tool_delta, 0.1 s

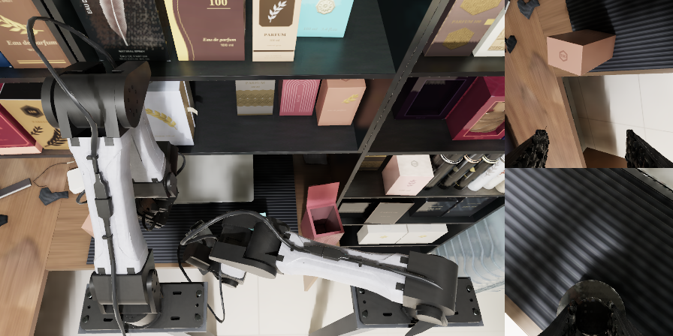R -142 1076 306, -38 76 52, 79 -2 61, 21. L -269 819 314, -51 85 10, 83 52 -21, 53. Camera 1132, 0 89 47, 100 0 0

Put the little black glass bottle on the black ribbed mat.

R499502501500500501495 L500500500500500500500
